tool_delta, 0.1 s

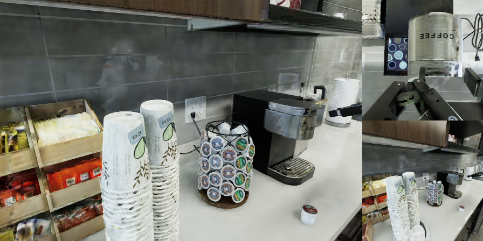R 524 205 691, -50 43 76, -84 0 -55, 57. Camera 528, 0 31 95, 100 1 0

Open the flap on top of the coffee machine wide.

R499499516499500500463
